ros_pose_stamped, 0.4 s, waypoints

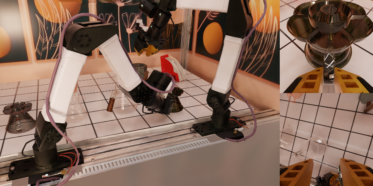R 286 -108 230, 38 29 -88, 25 -95 -20, 41. L 156 -153 34, 55 -64 -54, -76 -65 0, 13. Camera -615 256 467, 86 -33 -39, -36 -93 1
right_pose: {position: {x: 0.2857, y: -0.1075, z: 0.2298}, orientation: {x: -0.963, y: -0.105, z: -0.212, w: 0.126}}
right_gripper: {position: 0.0412}
left_pose: {position: {x: 0.1560, y: -0.1532, z: 0.0339}, orientation: {x: 0.797, y: -0.366, z: 0.436, w: 0.201}}
left_gripper: {position: 0.0127}

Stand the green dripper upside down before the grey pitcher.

right_pose: {position: {x: 0.2723, y: 0.0176, z: 0.1484}, orientation: {x: -0.989, y: 0.132, z: -0.007, w: 0.062}}
right_gripper: {position: 0.0421}
left_pose: {position: {x: 0.1560, y: -0.1534, z: 0.0340}, orientation: {x: 0.797, y: -0.366, z: 0.436, w: 0.201}}
left_gripper: {position: 0.0000}
